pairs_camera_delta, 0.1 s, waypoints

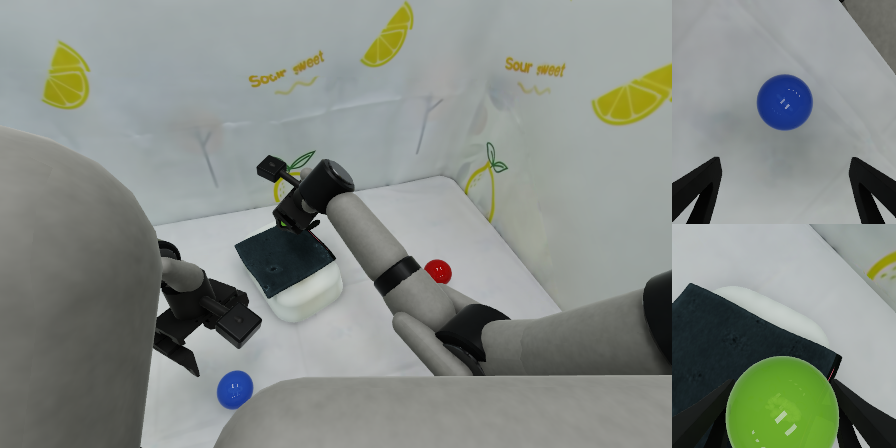R -99 -17 709, -48 33 81, 47 -68 56, 60. L -185 190 509, 13 86 50, -51 49 -71, 80. Base. Camera 627, 0 -69 -72

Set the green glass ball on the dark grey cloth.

R: position x=-7 y=+23 z=+19 rotation rx=+0.0 ry=+0.1 rz=-0.6 grip=-41 | L: position x=+1 y=+1 z=-1 rotation rx=+0.0 ry=-0.2 rz=+0.1 grip=+1 | base forward=+0 left=+0 turn_left=+0.1
